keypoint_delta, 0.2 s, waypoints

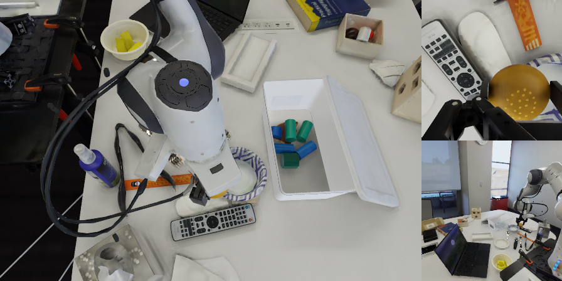R 1 595 195, 8 100 -2, 30 -1 95, 71. Camera 689, 0 89 45, 100 0 0

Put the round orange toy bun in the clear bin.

R547438539522499534499499458
